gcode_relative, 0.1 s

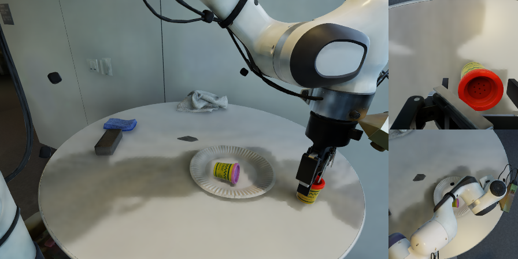R 375 -463 42, 0 -1 -100, -91 41 0, 75. Camera -51 -359 339, 83 35 -43, 40 -92 2

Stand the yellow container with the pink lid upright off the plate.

G91 G1 X0.1 Y4.5 Z17.4 A1.9 B-0.7 C1.2 S74.2
